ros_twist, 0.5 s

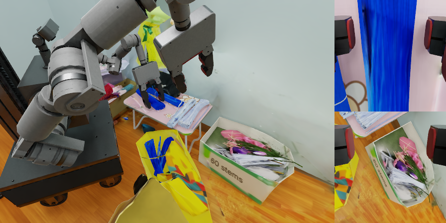R 555 -288 782, 41 37 -84, 90 1 44, 106. L 504 147 374, 14 -26 -96, -96 -26 -7, 106. Camera 226 -847 1138, 27 72 -64, 94 -35 0

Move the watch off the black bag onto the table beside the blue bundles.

right_twist: {linear: {x: 0.000, y: 0.000, z: 0.000}, angular: {x: 0.00, y: 0.00, z: 0.00}}
right_gripper: {position: 0.106}
left_twist: {linear: {x: -0.003, y: 0.011, z: 0.054}, angular: {x: 0.02, y: -0.01, z: -0.02}}
left_gripper: {position: 0.106}
